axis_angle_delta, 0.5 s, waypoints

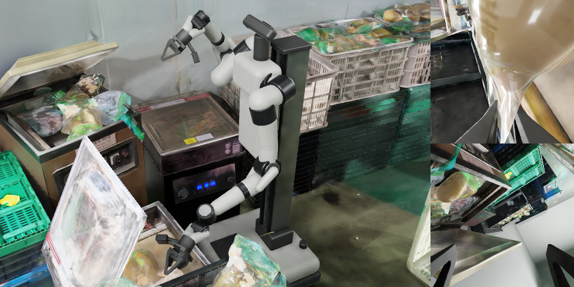R 320 -257 1144, 79 2 -61, 30 86 41, 89. L 571 356 660, 80 45 -40, -33 -22 -92, 14. Base. Camera 895 1383 1916, -36 -74 -56, -90 44 0

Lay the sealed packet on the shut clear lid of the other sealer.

right position: 0.0 0.0 0.0
left position: -2.7 -2.2 4.5; rotation: 0.08 -0.12 -0.99 8.2; gripper: 0.0
base: 0.0 0.0 0.0
